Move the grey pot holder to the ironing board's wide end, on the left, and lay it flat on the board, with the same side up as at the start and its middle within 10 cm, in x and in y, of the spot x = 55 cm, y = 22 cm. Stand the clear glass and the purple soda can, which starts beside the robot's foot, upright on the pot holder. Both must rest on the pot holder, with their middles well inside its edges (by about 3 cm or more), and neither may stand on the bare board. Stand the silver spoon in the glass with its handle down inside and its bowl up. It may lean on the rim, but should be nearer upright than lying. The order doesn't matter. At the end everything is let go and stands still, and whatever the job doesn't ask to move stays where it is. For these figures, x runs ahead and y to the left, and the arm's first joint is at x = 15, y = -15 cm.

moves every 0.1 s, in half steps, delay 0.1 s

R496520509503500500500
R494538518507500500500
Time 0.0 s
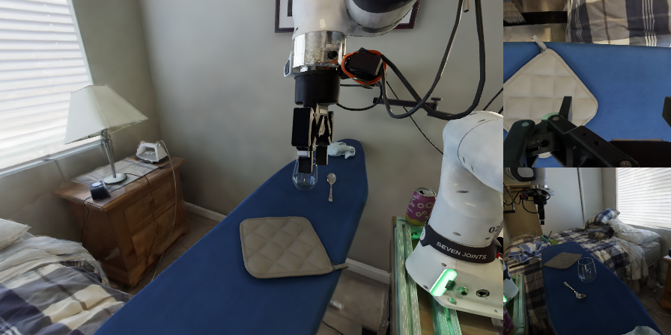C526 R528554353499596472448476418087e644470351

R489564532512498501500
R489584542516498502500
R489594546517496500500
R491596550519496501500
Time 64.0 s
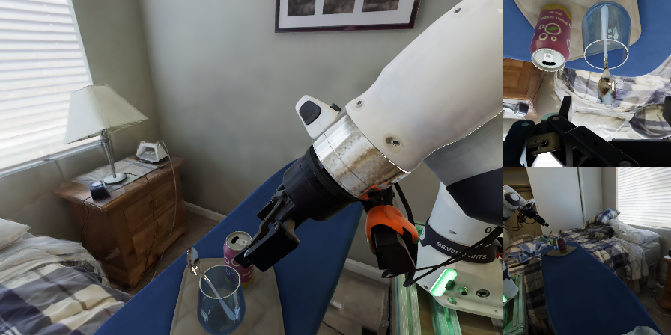C526 R498566324442578523467503406087e640473334

done
